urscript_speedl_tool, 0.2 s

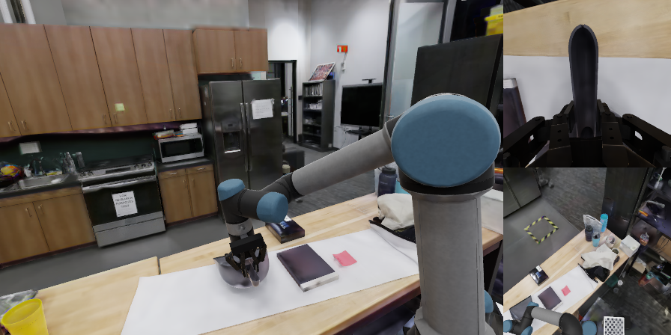R -39 536 634, 12 99 3, -95 13 -28, 23. Camera 677, -2 30 95, 100 6 0

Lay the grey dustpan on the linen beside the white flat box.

speedl(in_tool([-0.001, 0.006, 0.053, 0.00, 0.00, 0.00]), a=5)
rq_move(255)
